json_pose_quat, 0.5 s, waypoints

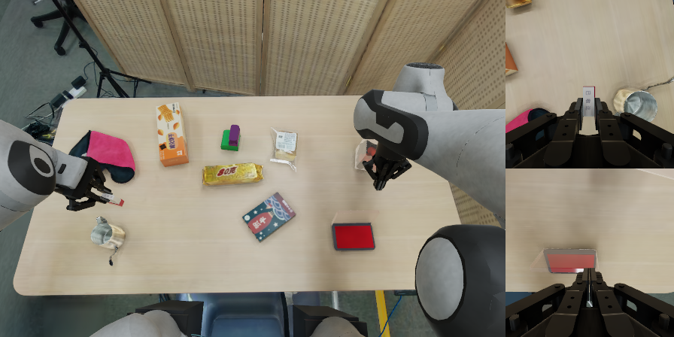R 424 -364 150, -48 -3 -88, 7 -100 0, 1. L 358 393 171, -5 -22 -97, -98 18 1, 13. Camera 163 -15 879, 37 1 -93, 3 -100 0
{"right": {"position": [0.424, -0.364, 0.150], "rotation": [0.007, 0.968, 0.034, -0.248], "gripper": 0.001}, "left": {"position": [0.358, 0.393, 0.171], "rotation": [0.091, 0.638, -0.761, 0.070], "gripper": 0.013}}

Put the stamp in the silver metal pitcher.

{"right": {"position": [0.398, -0.324, 0.093], "rotation": [0.008, 0.970, 0.034, -0.241], "gripper": 0.000}, "left": {"position": [0.285, 0.416, 0.169], "rotation": [0.069, 0.642, -0.761, 0.060], "gripper": 0.000}}
